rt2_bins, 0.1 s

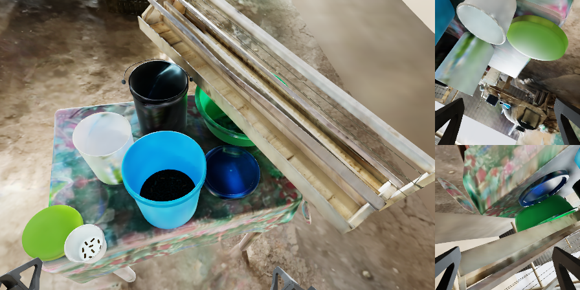R 323 -254 154, 78 2 -63, 31 86 41, 89. L 321 264 159, 78 0 -62, -34 84 -43, 89. Base. Camera 261 -42 711, 56 -8 -83, 2 -99 11

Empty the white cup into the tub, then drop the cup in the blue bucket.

0 128 128 128 128 128 128 3 128 128 128 128 128 128 2 131 130 126
